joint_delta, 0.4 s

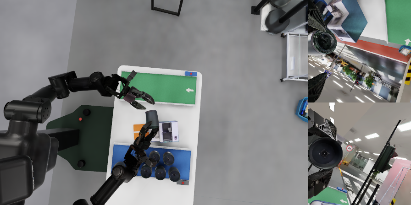R joints -52 -12 73 -71 -108 0 21, 541 232 273, 40 90 15, 51 -8 -85, 69. L joints 5 25 22 -118 153 8 52, 521 300 273, 85 -42 -32, 46 29 84, 94. Camera 542 259 1283, -2 8 -100, 99 11 -1

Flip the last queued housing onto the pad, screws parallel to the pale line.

R507402524309546472255459 L539517565521543545510499
